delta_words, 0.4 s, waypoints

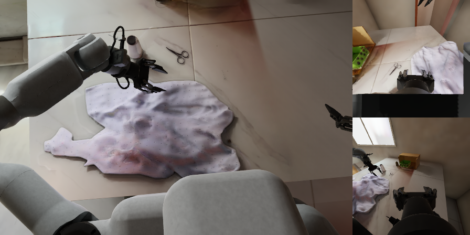R 448 956 223, -39 59 70, 88 2 47, 89. L -38 1120 317, 69 73 -4, -6 0 -100, 59. Camera 1175, 0 98 18, 100 0 0

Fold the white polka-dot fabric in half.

L right 10 down 20 away 5 ccw 1 tipright 10 close 25
